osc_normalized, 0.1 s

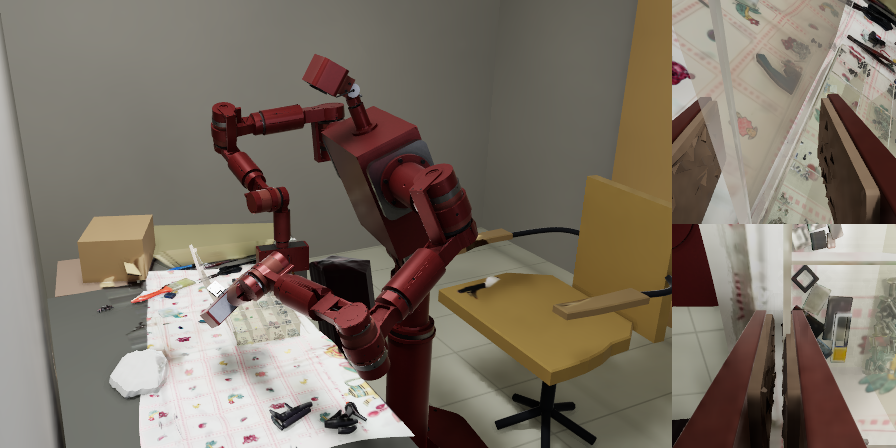R 343 -125 42, 1 0 -100, 100 1 1, 2. L 545 63 124, 13 -84 -52, -80 -40 45, 30. Base. Camera 729 1544 869, -29 -89 -34, -95 31 0

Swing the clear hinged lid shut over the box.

[0.000, 0.000, 0.000, 0.000, 0.000, 0.000, 1.00, -0.055, 0.006, 0.026, 0.015, -0.139, -0.081, 0.19, 0.000, 0.000, 0.000]
